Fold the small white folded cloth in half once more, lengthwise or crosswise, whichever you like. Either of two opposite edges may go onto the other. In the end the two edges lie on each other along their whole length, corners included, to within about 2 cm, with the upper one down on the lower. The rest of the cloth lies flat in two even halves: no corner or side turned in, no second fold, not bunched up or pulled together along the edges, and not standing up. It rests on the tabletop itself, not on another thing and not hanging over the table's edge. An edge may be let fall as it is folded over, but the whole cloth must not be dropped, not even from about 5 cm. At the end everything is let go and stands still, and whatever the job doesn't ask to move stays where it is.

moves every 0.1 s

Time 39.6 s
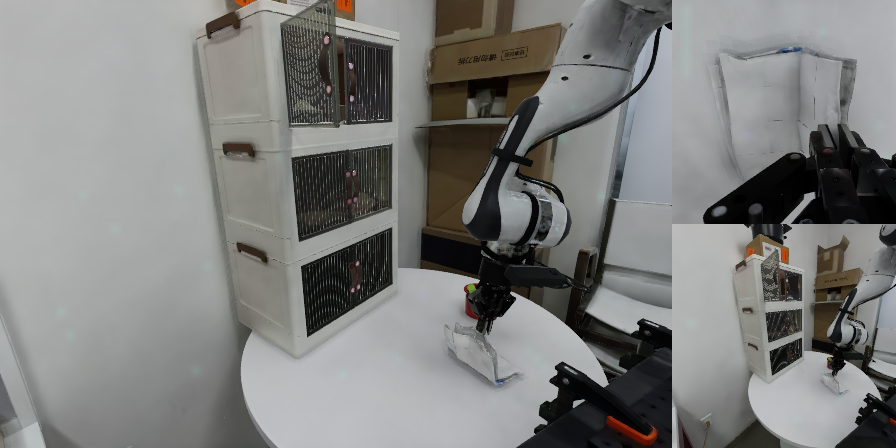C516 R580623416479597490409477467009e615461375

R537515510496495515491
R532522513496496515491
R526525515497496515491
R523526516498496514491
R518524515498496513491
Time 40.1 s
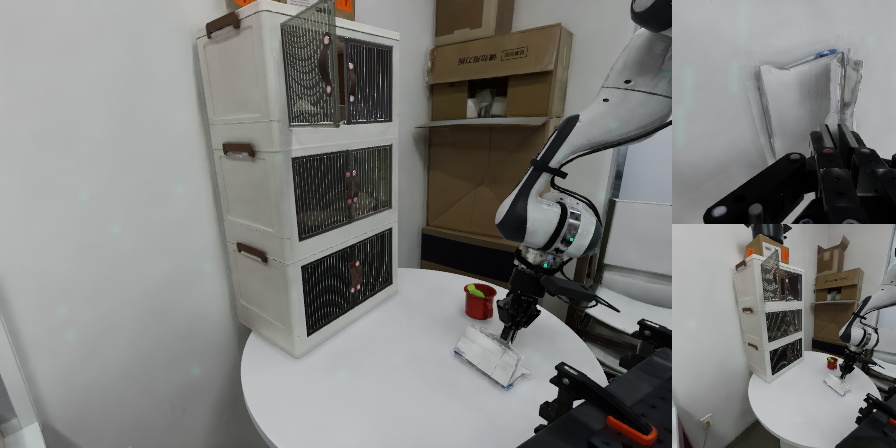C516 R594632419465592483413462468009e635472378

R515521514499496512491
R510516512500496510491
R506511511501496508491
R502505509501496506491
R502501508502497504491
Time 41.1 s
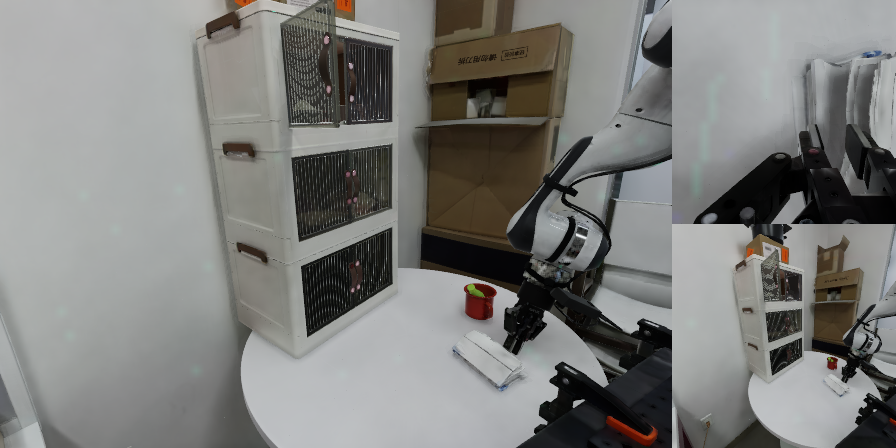C516 R598640422457588480418453469024e643483379

R501495504503497502500
R501494503502498502500
R500495501
R500497499
R499499497
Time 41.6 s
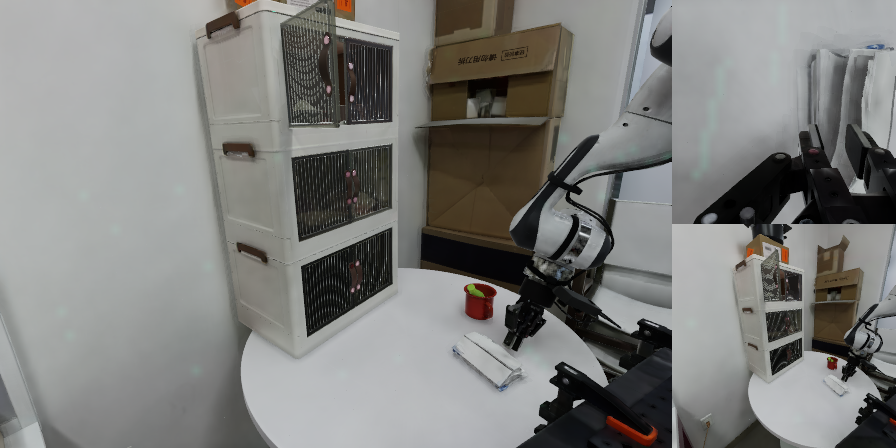C516 R599639424456588482419452466024e645483379

R498499496
R503492498500500498500
R509486500500500496500
R507476495502500492500
R505467490504500487500
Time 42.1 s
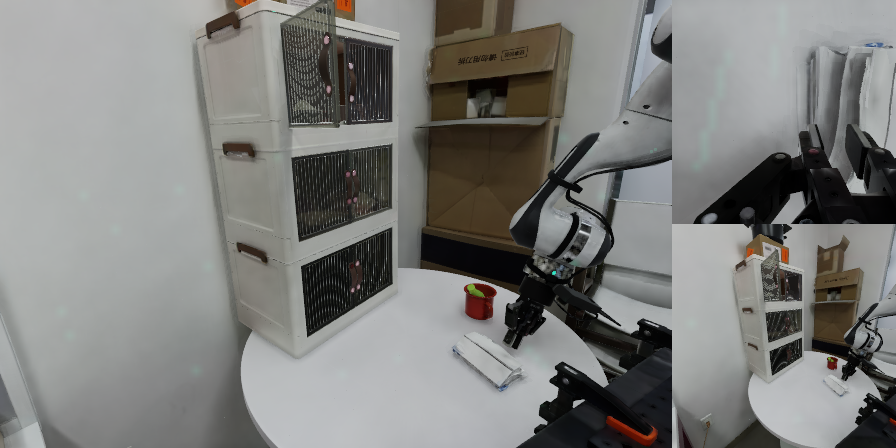C516 R599637424457588483419453465024e644481378

R494468478506500482500
R485472468506501479500
R483489467505501479500
R486504470505501480500
R495516481503502486500
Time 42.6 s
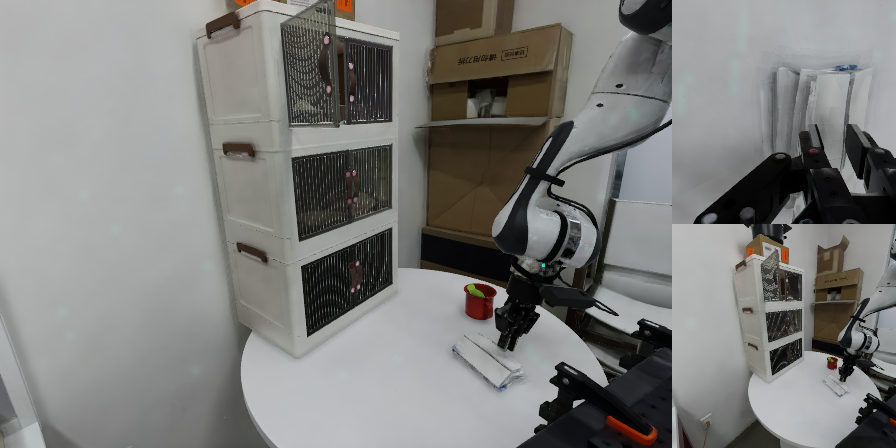C516 R591634415474596489413472460024e630471379

R503523491502503491500
R509523499501503495500
R512523503501504497500
R512517507501504497500
R509511508501503498500
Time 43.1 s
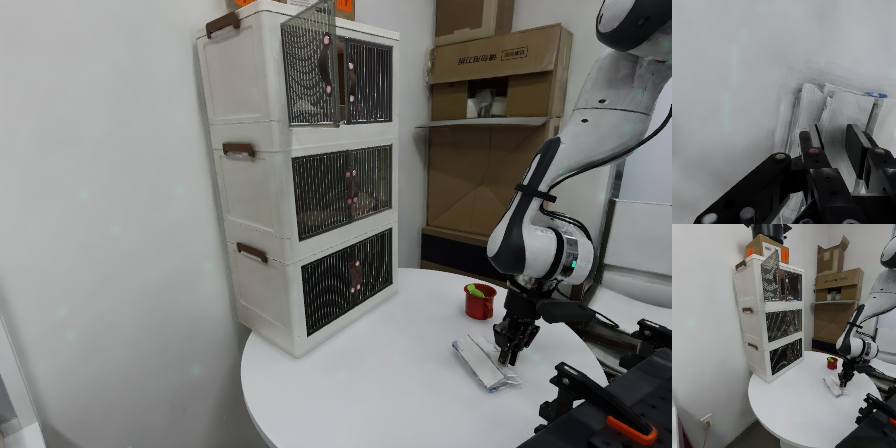C516 R591640411478597489411476461024e624475381

R507507508502503498500
R506504508502502498500
R506504507501502498500
R506504506501502498500
R505504505501502498500
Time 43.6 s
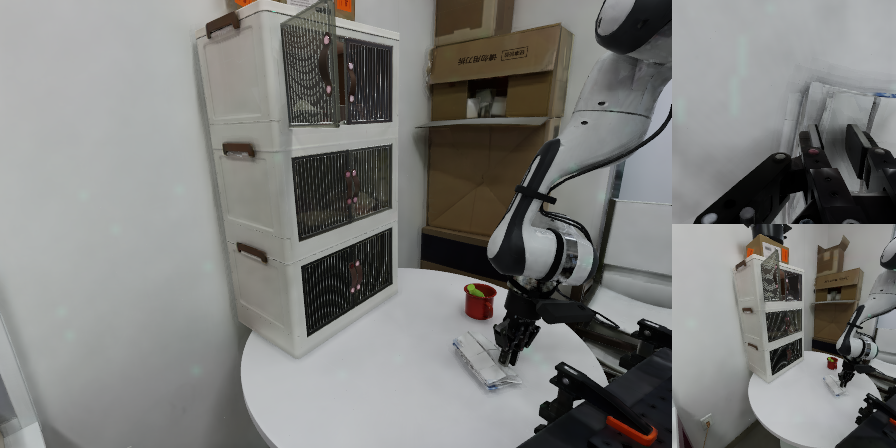C516 R592641413479597490411477461024e625476382

R504503504
R502502502
R500501501
hold
hold
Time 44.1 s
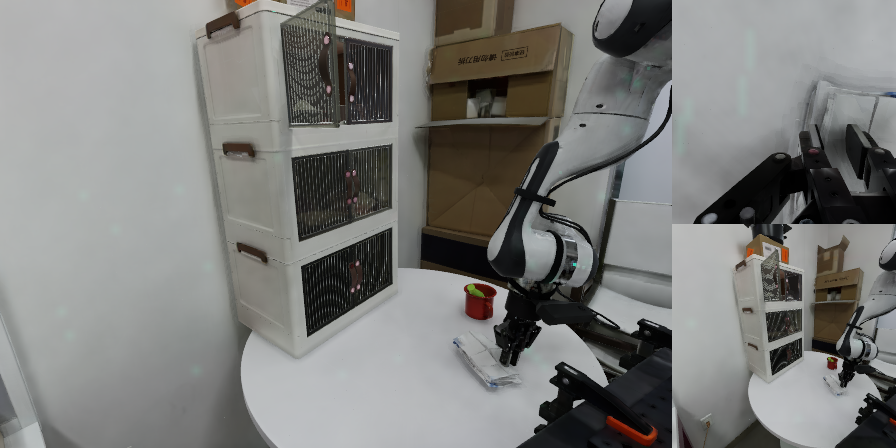C516 R593642413480598491410478462024e624476382

hold
R500487500500500499500
R500474500501500498500
R499453506502500494533
R498433510503500491533
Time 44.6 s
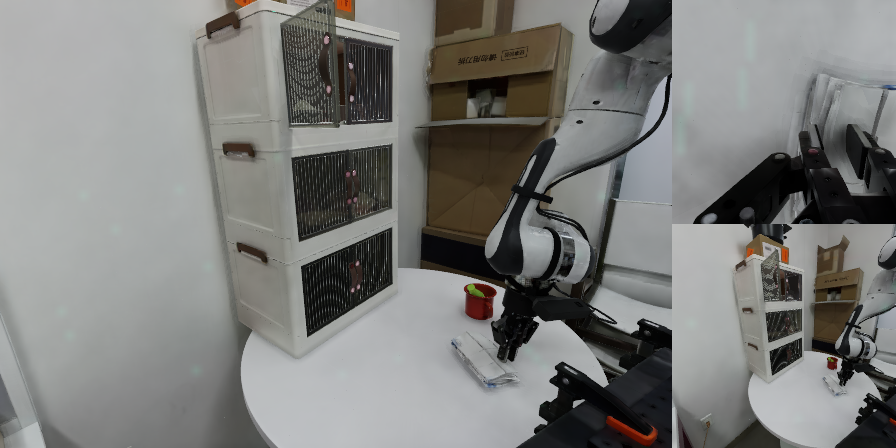C516 R592639416482598493409481462030e620473381

R496424512504500489540
R494421511503500488540
R495435505501500490538
R498451500500500493526
R502470494499501496514
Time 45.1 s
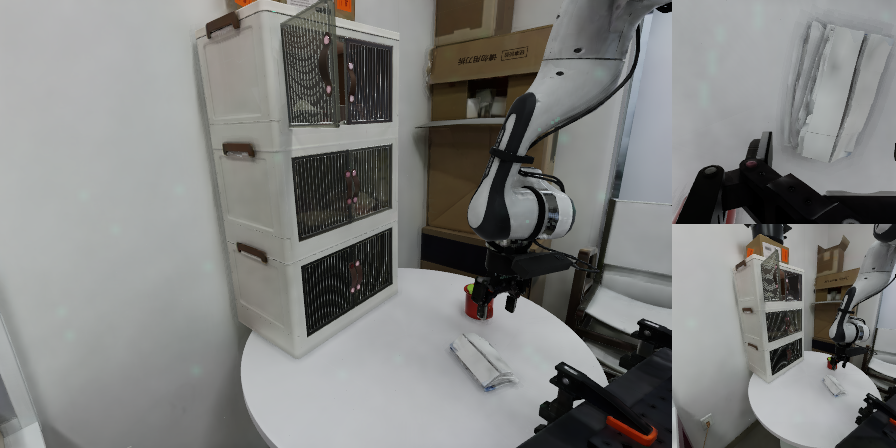C516 R588618424495600500408495461086e605457372

R507484490
R509492488
R508494488
R505493489
R503493490
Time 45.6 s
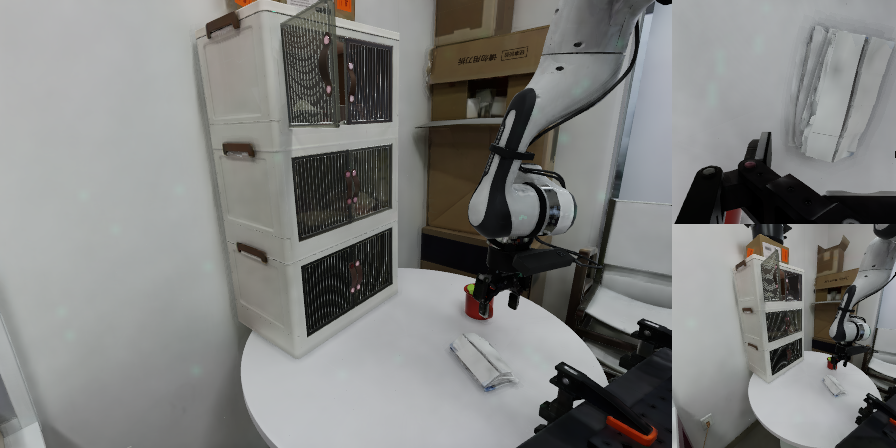C516 R589617423496600499408496462087e604455371

R503492492
R502492494
R501492497
R501495498
R501498500
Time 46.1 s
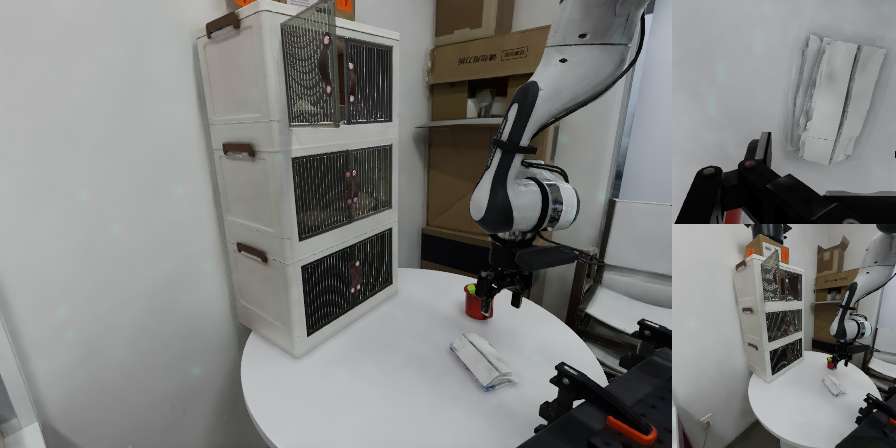C516 R590615421496600498407496463087e604453369

hold
R501503501
R500503501
R500503501
R499503501
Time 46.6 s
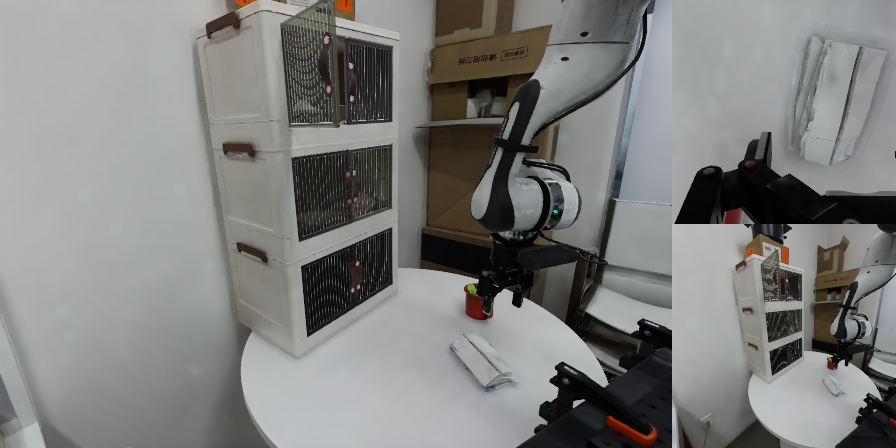C516 R590614421496600498408496462087e605452369

R498503501
R498503501
R498503501
R498503501
R498503501
R498503501
R499502502
R499502502
R500501503
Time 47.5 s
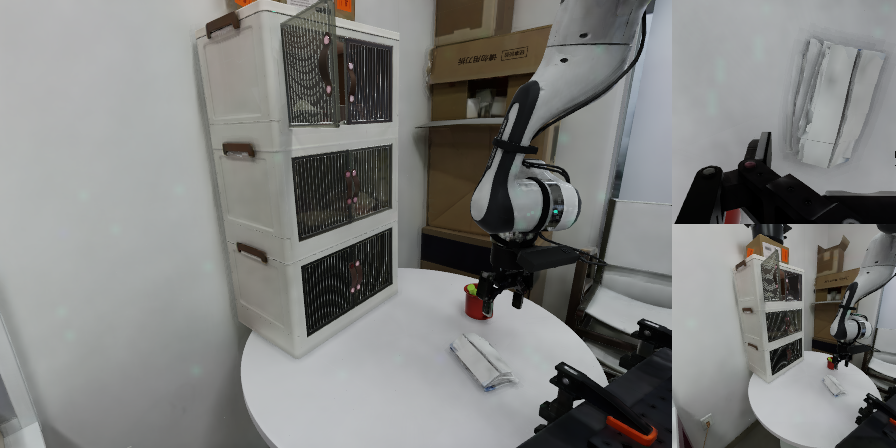C516 R590615421496600497408495462087e605452369

R500500503
R500500503
R500500502
hold
hold
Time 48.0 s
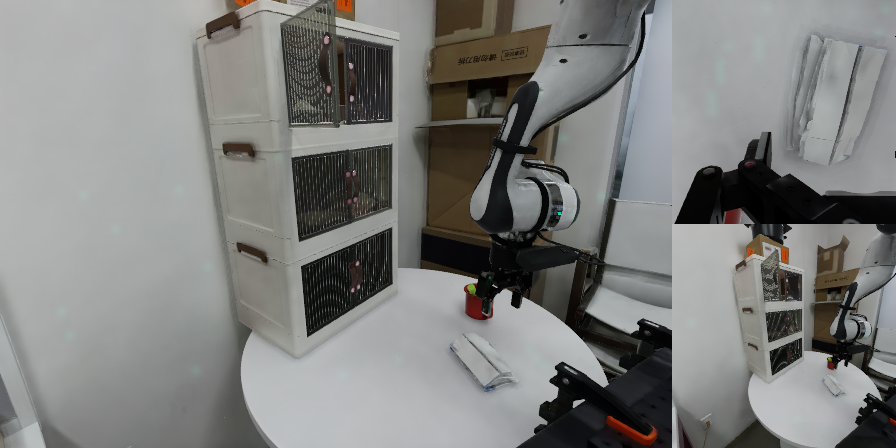C516 R590615422496600498408495462087e605453369

hold
hold
hold
hold
hold
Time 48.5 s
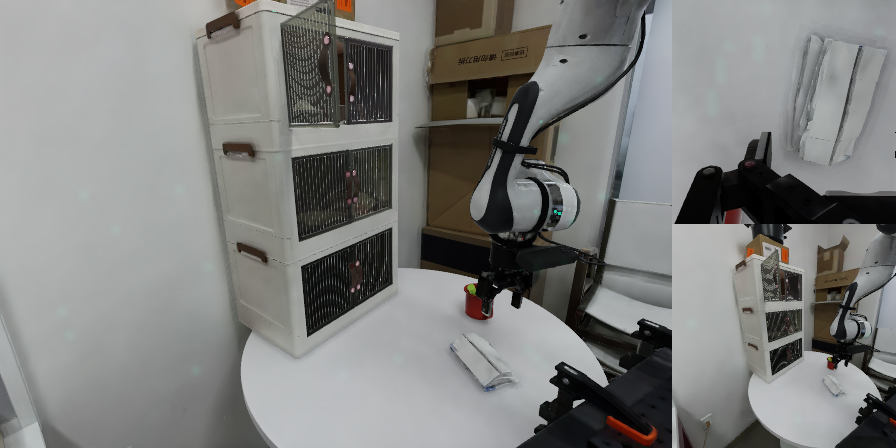C516 R590615422496600498408495462087e605453369

hold
hold
hold
hold
hold
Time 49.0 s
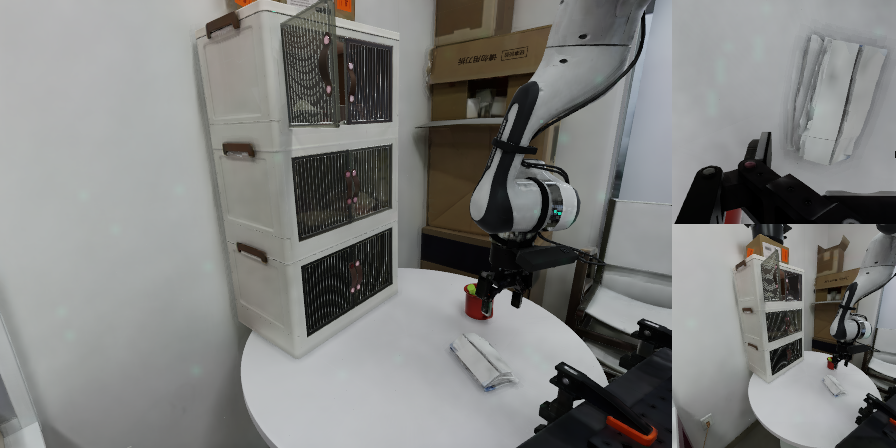C516 R590615422496600498408495462087e605453369

done
